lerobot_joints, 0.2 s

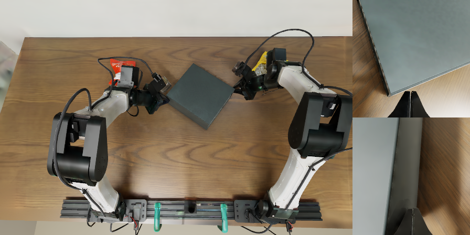R joints -4 127 90 -45 -41 -55, 451 -181 55, 17 63 -76, 83 -50 -23, 0. L joints -7 111 65 -19 43 38, 395 87 72, 22 -71 -67, -84 -49 24, 0. Camera 68 35 794, 34 2 -94, 1 -100 -2
{"right_j1.pos": -4.5, "right_j2.pos": 126.7, "right_j3.pos": 90.5, "right_j4.pos": -44.8, "right_j5.pos": -40.8, "right_j6.pos": -55.3, "right_grip.pos": 0, "left_j1.pos": -7.2, "left_j2.pos": 111.3, "left_j3.pos": 65.0, "left_j4.pos": -18.6, "left_j5.pos": 43.4, "left_j6.pos": 37.6, "left_grip.pos": 0}

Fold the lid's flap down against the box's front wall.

{"right_j1.pos": -3.9, "right_j2.pos": 117.6, "right_j3.pos": 78.4, "right_j4.pos": -37.9, "right_j5.pos": -39.4, "right_j6.pos": -50.2, "right_grip.pos": 0, "left_j1.pos": -7.2, "left_j2.pos": 117.8, "left_j3.pos": 73.6, "left_j4.pos": -22.2, "left_j5.pos": 43.7, "left_j6.pos": 38.5, "left_grip.pos": 0}
